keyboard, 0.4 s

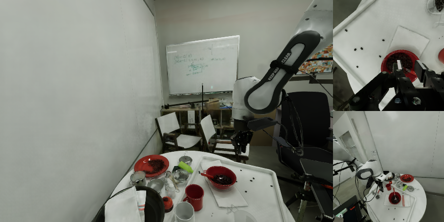R 331 363 574, -1 100 -1, -92 -1 -40, 25. Camera 632, -2 24 97, 100 8 0

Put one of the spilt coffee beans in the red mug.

> f1 x1
